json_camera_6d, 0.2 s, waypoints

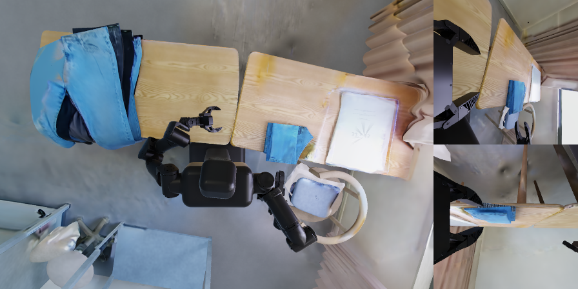R 388 170 1554, 13 -97 21, 4 -20 -98, 58. L 32 -149 1458, 80 -14 58, 8 99 13, 94. Camera 1600, 0 13 -99
{"right": {"position": [0.388, 0.170, 1.554], "rotation": [-0.990, -0.138, -0.014, 0.042, -0.202, -0.979], "gripper": 0.058}, "left": {"position": [0.032, -0.149, 1.458], "rotation": [0.591, 0.063, -0.805, 0.077, 0.988, 0.134], "gripper": 0.094}}

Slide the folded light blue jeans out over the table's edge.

{"right": {"position": [0.389, 0.150, 1.534], "rotation": [-0.992, -0.127, -0.014, 0.042, -0.217, -0.975], "gripper": 0.017}, "left": {"position": [0.032, -0.150, 1.458], "rotation": [0.592, 0.067, -0.803, 0.071, 0.988, 0.134], "gripper": 0.094}}
